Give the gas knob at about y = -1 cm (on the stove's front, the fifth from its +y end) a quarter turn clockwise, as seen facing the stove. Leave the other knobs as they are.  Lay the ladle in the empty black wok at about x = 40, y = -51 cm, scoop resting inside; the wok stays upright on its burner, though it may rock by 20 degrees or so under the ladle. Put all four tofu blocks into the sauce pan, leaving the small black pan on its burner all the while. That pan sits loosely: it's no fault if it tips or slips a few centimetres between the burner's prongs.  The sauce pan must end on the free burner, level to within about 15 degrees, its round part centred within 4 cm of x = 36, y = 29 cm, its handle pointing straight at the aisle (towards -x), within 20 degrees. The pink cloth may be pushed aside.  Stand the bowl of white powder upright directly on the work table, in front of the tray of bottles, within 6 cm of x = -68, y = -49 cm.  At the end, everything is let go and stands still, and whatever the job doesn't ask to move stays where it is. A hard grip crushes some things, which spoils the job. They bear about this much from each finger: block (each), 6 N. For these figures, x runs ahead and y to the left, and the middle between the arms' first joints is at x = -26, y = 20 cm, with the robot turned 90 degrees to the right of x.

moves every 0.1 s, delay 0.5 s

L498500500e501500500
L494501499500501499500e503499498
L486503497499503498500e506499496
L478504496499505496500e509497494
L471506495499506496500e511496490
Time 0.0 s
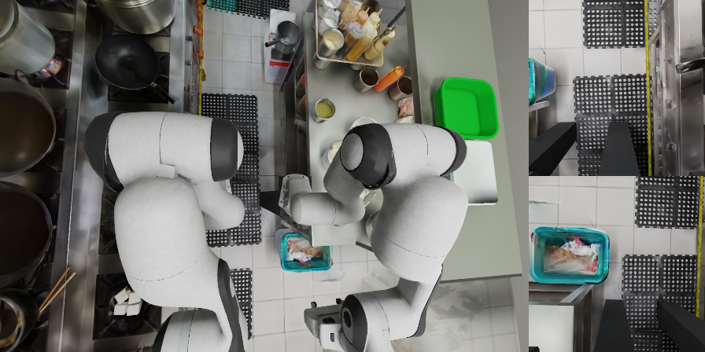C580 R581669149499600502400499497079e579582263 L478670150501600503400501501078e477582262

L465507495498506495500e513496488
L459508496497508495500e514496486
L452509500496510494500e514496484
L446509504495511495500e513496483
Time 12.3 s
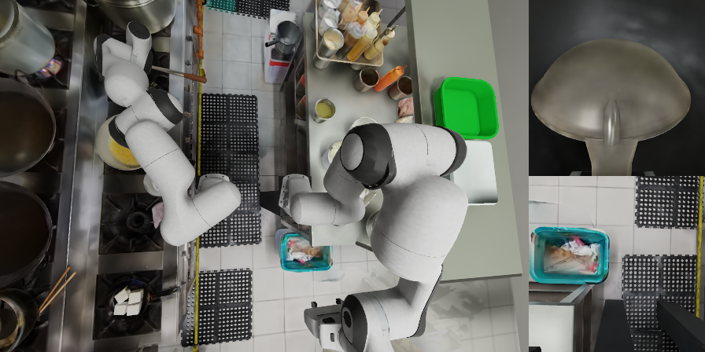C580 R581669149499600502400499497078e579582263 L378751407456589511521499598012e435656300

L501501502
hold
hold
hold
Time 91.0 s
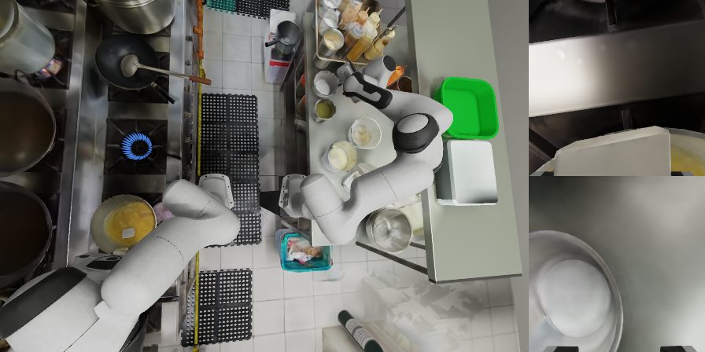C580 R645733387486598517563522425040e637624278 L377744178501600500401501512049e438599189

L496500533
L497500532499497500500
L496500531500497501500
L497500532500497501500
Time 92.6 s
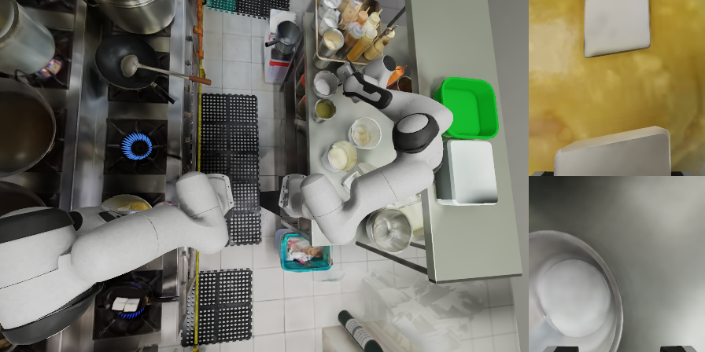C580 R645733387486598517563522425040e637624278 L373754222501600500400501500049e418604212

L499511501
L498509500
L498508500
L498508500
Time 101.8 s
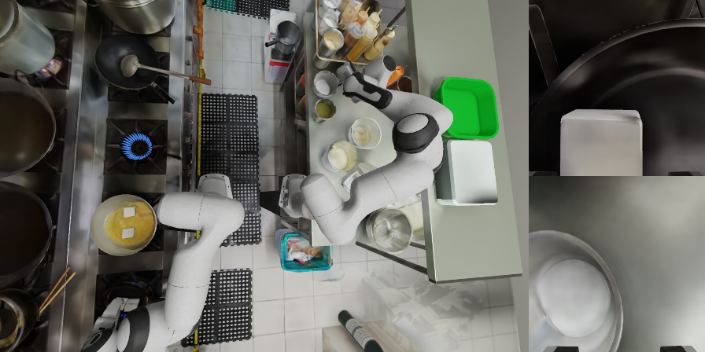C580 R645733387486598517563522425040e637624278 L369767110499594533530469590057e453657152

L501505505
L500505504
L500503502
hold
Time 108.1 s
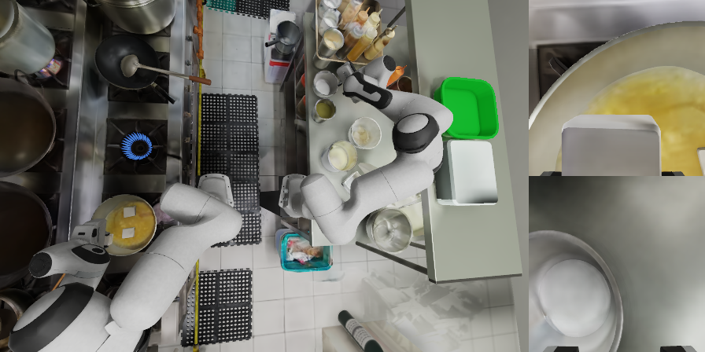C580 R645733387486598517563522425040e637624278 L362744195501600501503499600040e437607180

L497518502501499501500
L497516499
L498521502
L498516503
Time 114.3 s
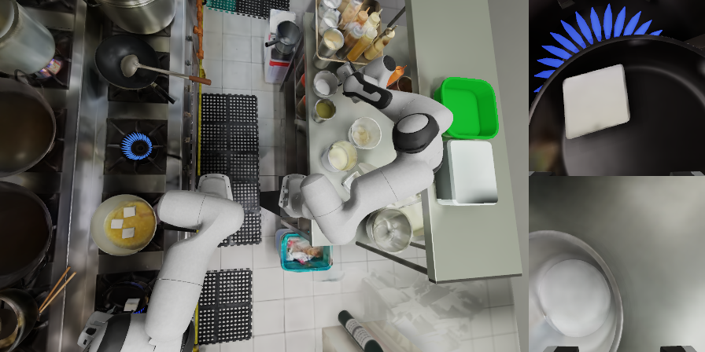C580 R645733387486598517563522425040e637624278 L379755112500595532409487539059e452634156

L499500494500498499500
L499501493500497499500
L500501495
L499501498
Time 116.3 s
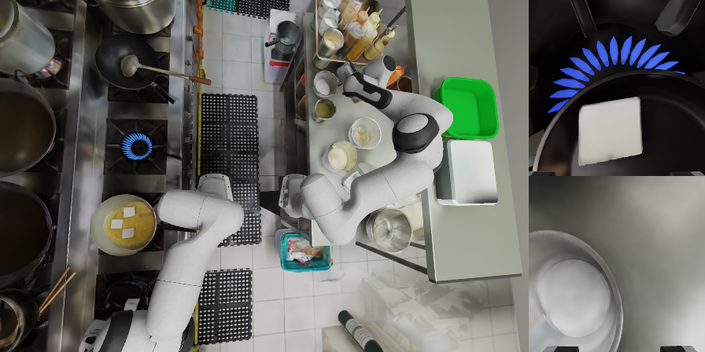C580 R645733387486598517563522425040e637624278 L379757105499594534406488531059e451640155

L499509502
L499509502
L498507502
L498505501
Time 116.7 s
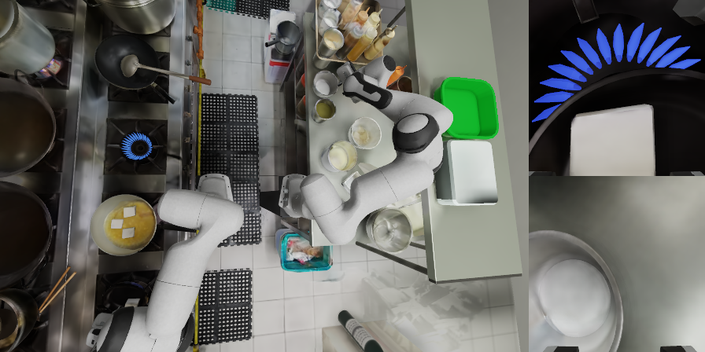C580 R645733387486598517563522425040e637624278 L379765108499594534405488530059e449644155

L497506502
L497508503
L498506501
L497505501
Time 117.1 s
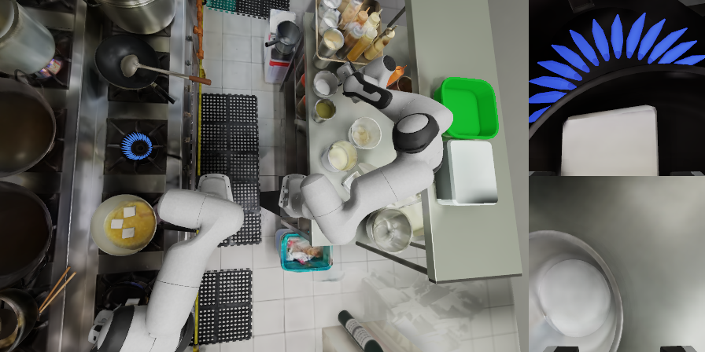C580 R645733387486598517563522425040e637624278 L379768109499594534405488530059e449646155

L497505501
L497505501
L498504500
L500501499
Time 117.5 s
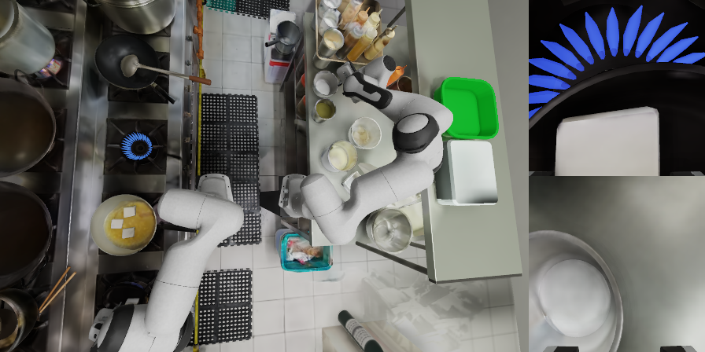C580 R645733387486598517563522425040e637624278 L378770110499594534405488530059e448647155

hold
hold
hold
L500501500500500500489
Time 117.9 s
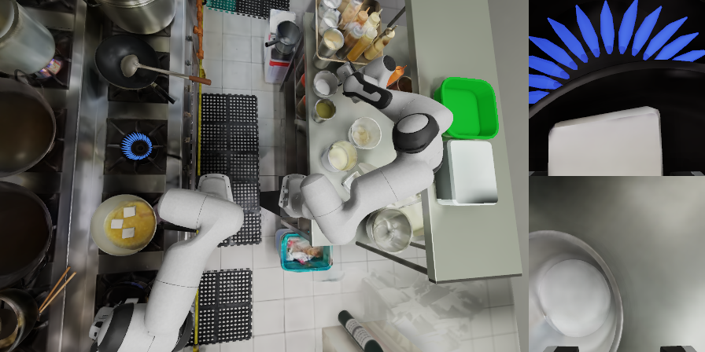C580 R645733387486598517563522425040e637624278 L377771111499594534405488530059e447648155

L500501500500500500489
hold
hold
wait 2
L499489496
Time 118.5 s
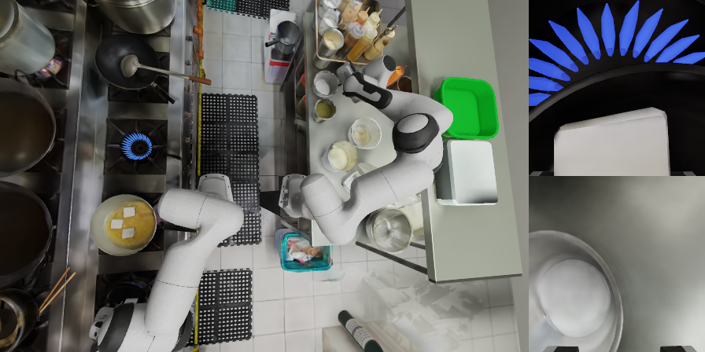C580 R645733387486598517563522425040e637624278 L377771110499594534405488530049e447648155

L500479493
L501464492494500499500
L502459494488500499500
L502459499483501499500
L503462501482501499500
L503467500483501499500
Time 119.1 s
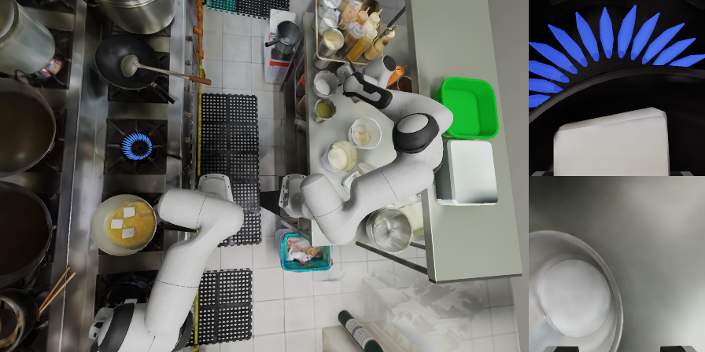C580 R645733387486598517563522425040e637624278 L377769109499594534405488530048e448646155

L502470500485501499500
L502484500492500499500
L503496500
L503503499
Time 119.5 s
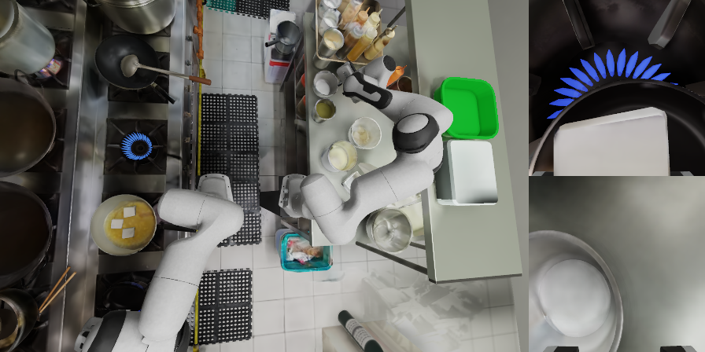C580 R645733387486598517563522425040e637624278 L377753106499599516405494532048e449631159

L501501498
L500498499
hold
hold
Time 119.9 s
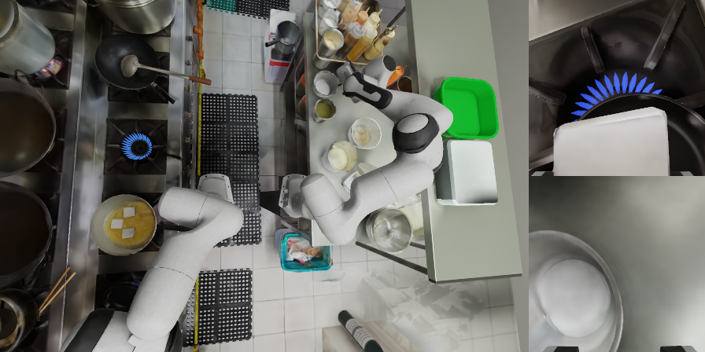C580 R645733387486598517563522425040e637624278 L377743106500600500406500533048e448619164

hold
hold
hold
hold
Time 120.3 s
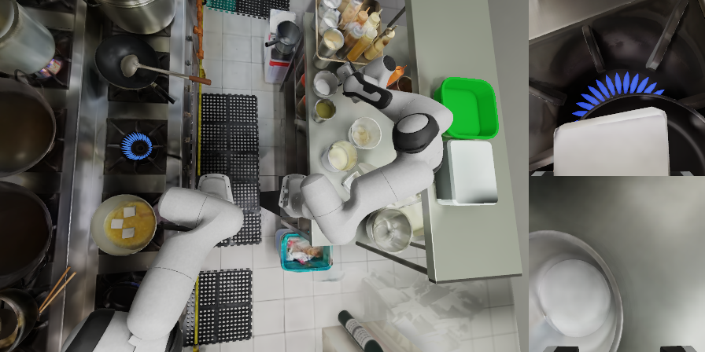C580 R645733387486598517563522425040e637624278 L377744106500600500406500533048e448619164

L501500513500504500500
L503500526500509500500
L503500536500511500500
L504499534500511501500
L504499533500511501500
L505500534499511501500
L505500534499511500500
L503499534500511500500
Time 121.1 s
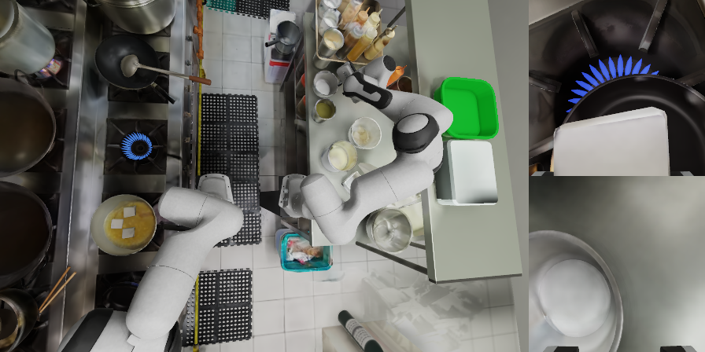C580 R645733387486598517563522425040e637624278 L378744113501600500409500541048e448617166

L503499534500511501500
L503499534500511501500
L505500534500511501500
L503499534500511500500
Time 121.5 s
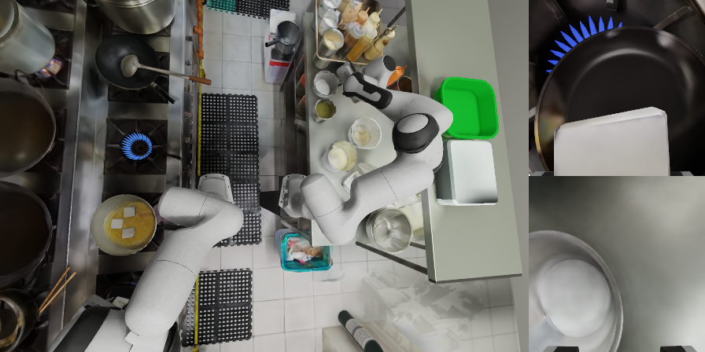C580 R645733387486598517563522425040e637624278 L380744127500600500417500556048e449611169

L503499534499511501500
L503499535499511501500
L503500534500511501500
L504500533500511500500
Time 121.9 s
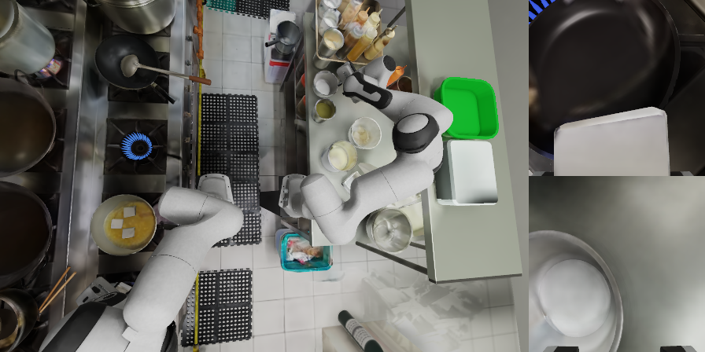C580 R645733387486598517563522425040e637624278 L381744142500600500428500569048e449606173

L503499533500511500500e492492514
L503499534499511500500e491491515
L503499534499511501500
L503500534500511501500
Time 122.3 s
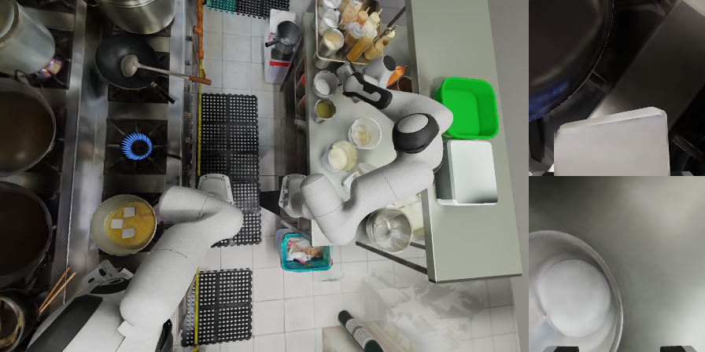C580 R645733387486598517563522425040e637624278 L383744156500600500440500580048e448602178

L504500533500511501500
L503500534500511500500
L502499535500511500500
L503499534500511501500
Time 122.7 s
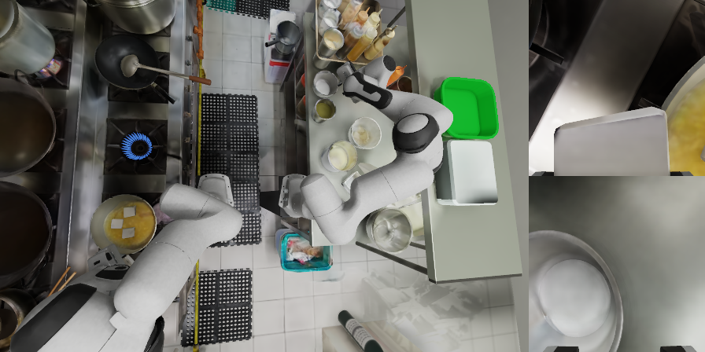C580 R645733387486598517563522425040e637624278 L384744170501600500455500589048e445599183

L503499533500510501500
L504500534500510501500
L503504534500511500500
L503507533500511501500
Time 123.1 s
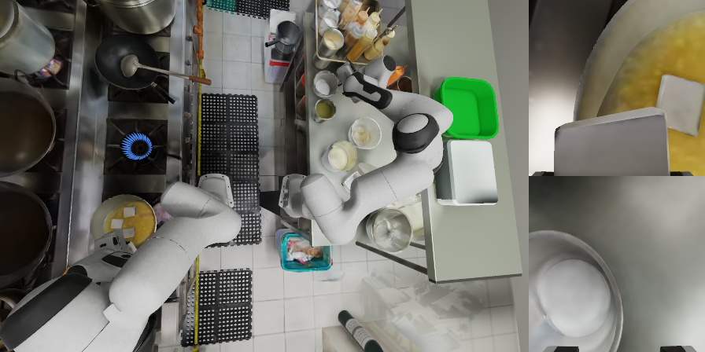C580 R645733387486598517563522425040e637624278 L386744186501600500473500596048e442597188

L502517527500508501500e474511511
L501525522500506501500e468519508
L499519511500504500500
L497518504
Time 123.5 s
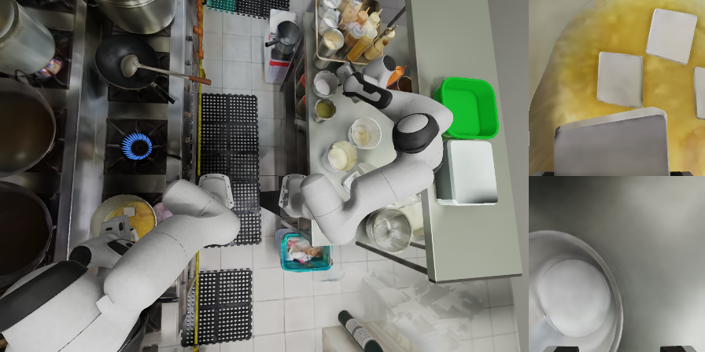C580 R645733387486598517563522425040e637624278 L388744199500600500487500599048e439596192

L500517498
L501523502
L498517505
L496510502
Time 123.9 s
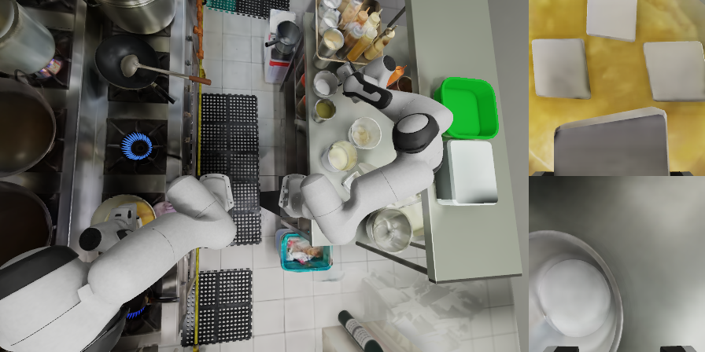C580 R645733387486598517563522425040e637624278 L389750209500600500498500600048e430600196

L499508500
L500511500
L499511501
L499508502
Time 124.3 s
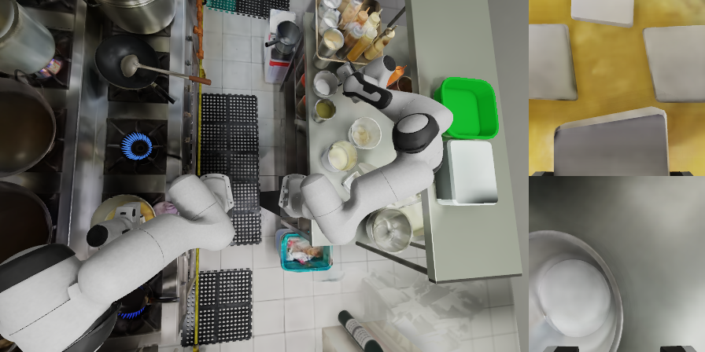C580 R645733387486598517563522425040e637624278 L389758210501600500499500600048e423607195

L499508502
L500509502
L499507501
L499504501
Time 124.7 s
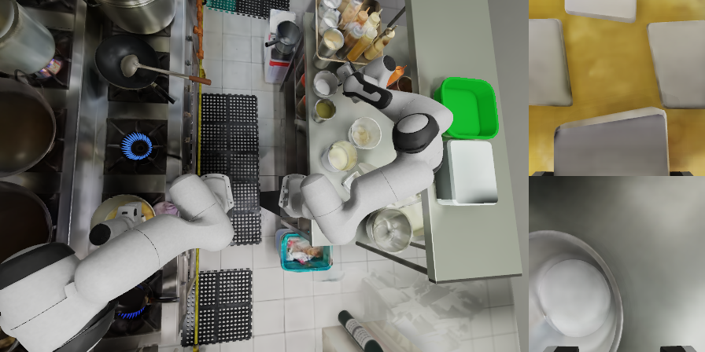C580 R645733387486598517563522425040e637624278 L389761210500600500499500600048e421610195

hold
hold
hold
hold
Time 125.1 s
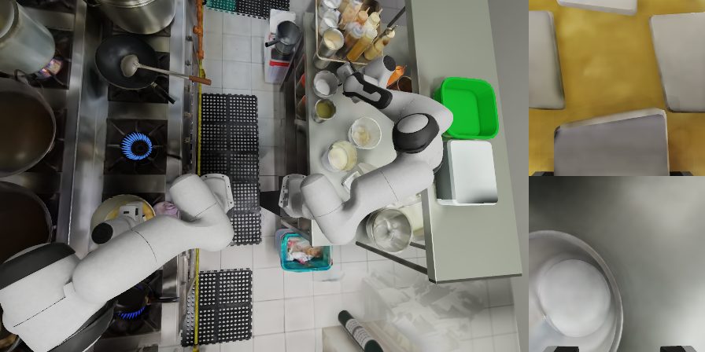C580 R645733387486598517563522425040e637624278 L389764210500600500499500600048e419613194

hold
hold
hold
hold
L500500500500501500509
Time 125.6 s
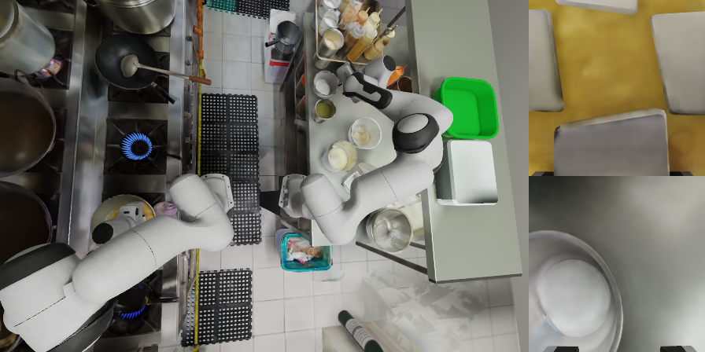C580 R645733387486598517563522425040e637624278 L389764210500600500499500600048e419613194

L500500500500501500509
L500500500500500500506
hold
hold
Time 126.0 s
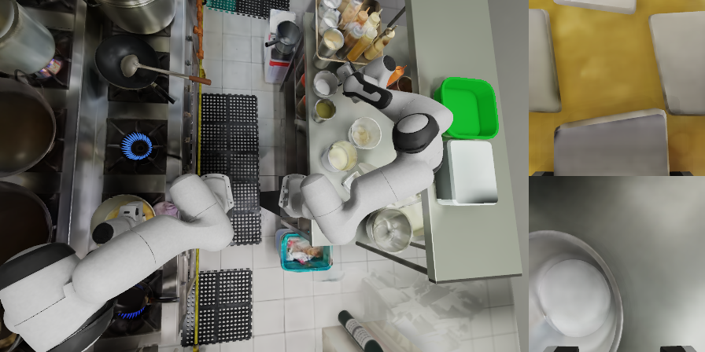C580 R645733387486598517563522425040e637624278 L389765210500600500499500600048e418613194

hold
L500482502
L500463504
L504445509498502499500
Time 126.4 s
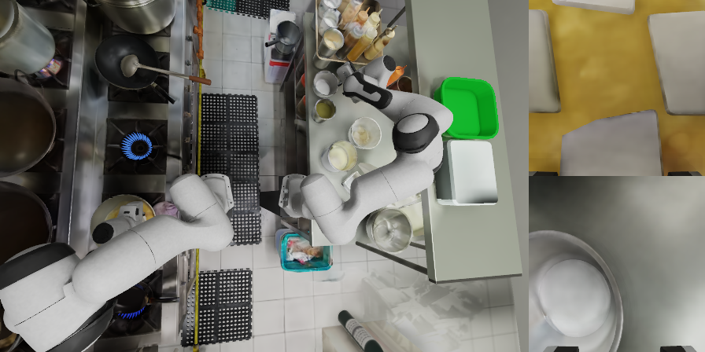C580 R645733387486598517563522425040e637624278 L389765210500600500499500600057e419612195

L510443513497503498500
L516461521495506497500
L517477524493508496500
L511492518495505497500
L510496518495505498500
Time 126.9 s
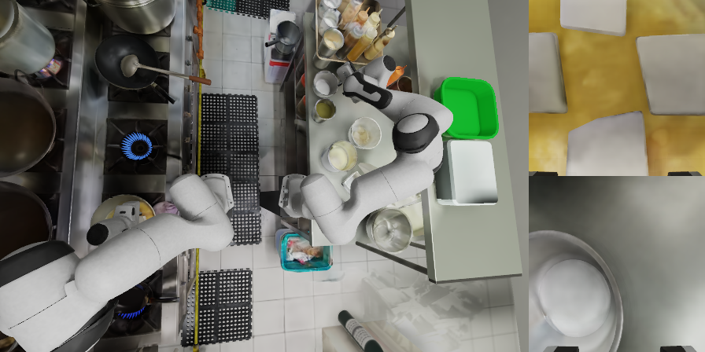C580 R645733387486598517563522425040e637624278 L388755211499600500500500600057e423606198

L516497518493507497500
L522496527491509496500
L518494531490510497500
L518495527491510497500
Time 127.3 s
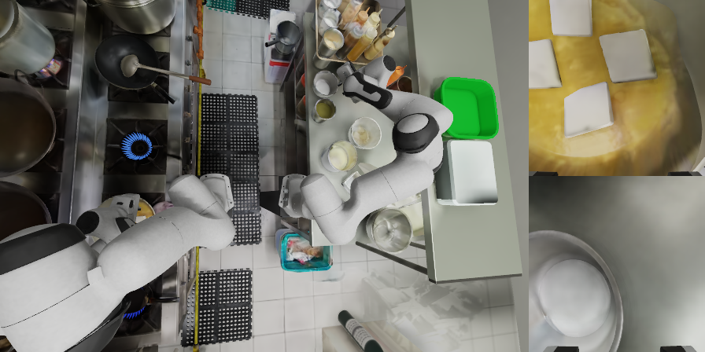C580 R645733387486598517563522425040e637624278 L394741220503600493509507599057e436591207

L521497525491509496500
L520497525491509497500
L519497527491509498500
L520499527492509499500
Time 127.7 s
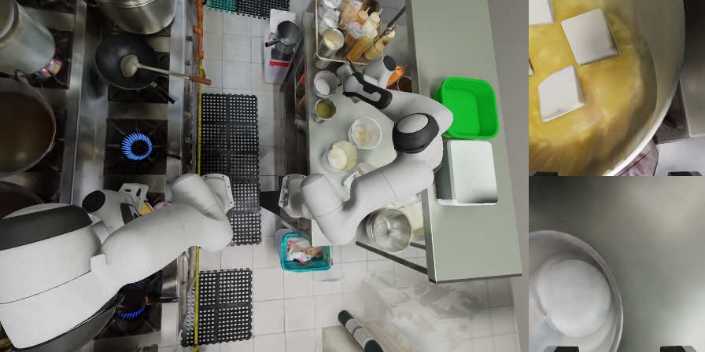C580 R645733387486598517563522425040e637624278 L400739231505598481523517596057e436588216

L520500525492509500500
L520502524493510502500
L520504525493510503500
L521507524494509504500
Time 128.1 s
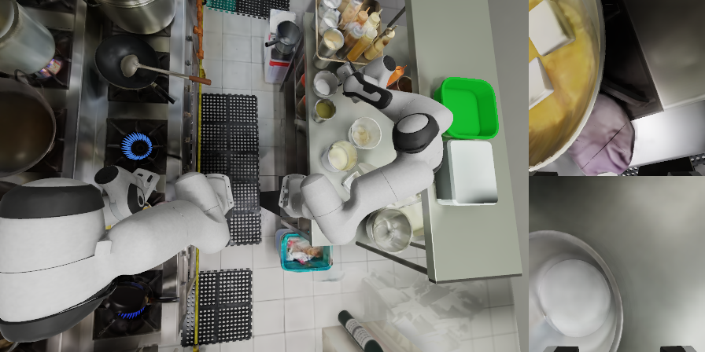C580 R645733387486598517563522425040e637624278 L408739240506595470536526590057e437586224

L521509524494509505500
L520511523495509507500
L520513522496509509500
L520515520498509511500
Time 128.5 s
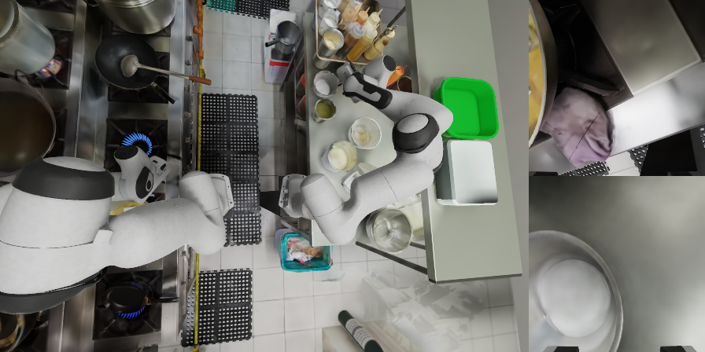C580 R645733387486598517563522425040e637624278 L416739251500592460548535580057e436586232

L519516519499509512500e486518532
L519519517500509513500e486522536
L518520517500509514500
L519522516501509515500
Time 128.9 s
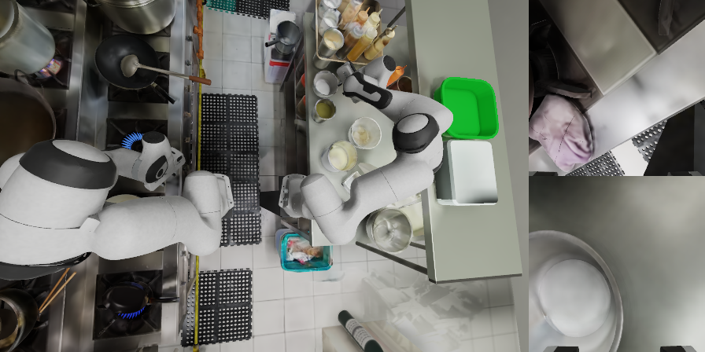C580 R645733387486598517563522425040e637624278 L425743261487588455556544570057e432590241

L518522515502508515500
L517524515502509516500
L515525514501509516500
L513528513501509517500
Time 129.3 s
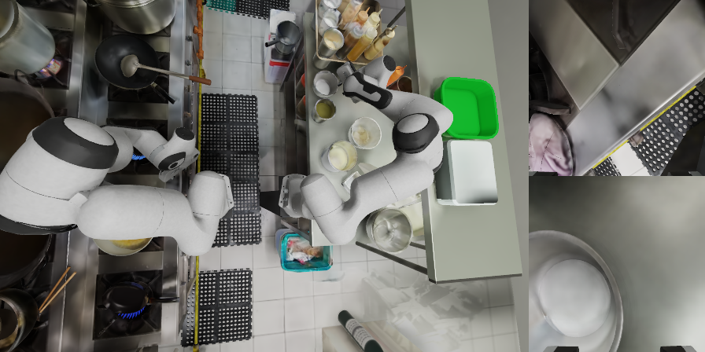C580 R645733387486598517563522425040e637624278 L433750270466584457556554562057e426598254

L512529512502509517500
L509530510502509517500
L508531509502509517500
L504532507501508517500
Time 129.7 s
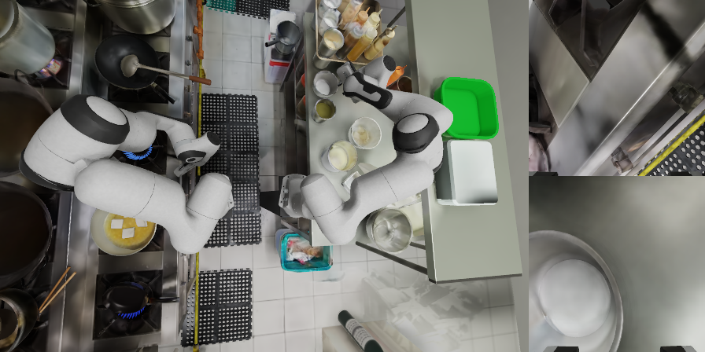C580 R645733387486598517563522425040e637624278 L441759276444575465551565556057e423613272

L503533506501508516500e533554532
L500533504501508515500e529555523
L499532504501508515500
L499520501501504509500
